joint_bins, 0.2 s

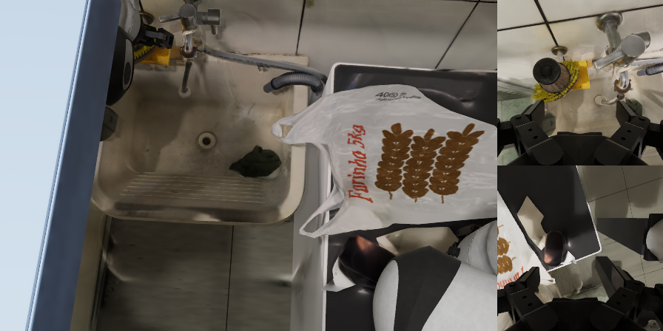R joints 0 -39 -1 -153 -1 112 44, 329 -230 648, -3 0 -100, -100 -1 3, 85. L joints 14 9 1 -133 -4 166 -36, 596 381 534, 39 9 -92, 16 -99 -3, 85. Camera 154 -11 1405, 31 12 -94, 36 -93 0

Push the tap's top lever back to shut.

128 128 128 128 128 128 128 255 119 140 138 138 137 133 99 255
